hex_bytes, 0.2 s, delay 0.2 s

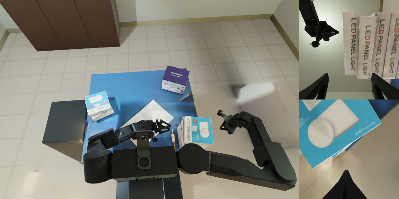R 433 1017 378, -34 94 3, 62 20 76, 0. L 115 1087 411, 100 -1 -9, 1 100 0, 63. Camera 1330, -1 87 50, 100 1 0

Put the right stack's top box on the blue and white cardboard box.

7C382493B7F9809803FFF8008008008008008005B2
